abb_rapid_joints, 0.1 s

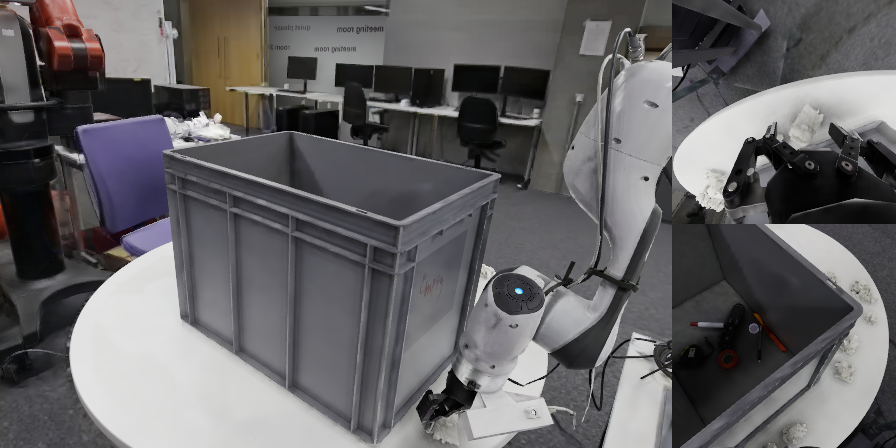R joints 45 24 -11 -142 -50 166 121, 384 258 23, 22 -15 -96, 60 80 1, 87. Camera 185 886 649, 56 -74 -37, -78 -62 5
MoveAbsJ [44.8,23.7,-10.7,-141.7,-50.4,165.8,120.8], vmax, fine, tool0;
g_MoveTo 87.2;

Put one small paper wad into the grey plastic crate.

MoveAbsJ [44.8,25.4,-11.0,-140.3,-50.6,166.4,121.1], vmax, fine, tool0;
g_MoveTo 47.2;
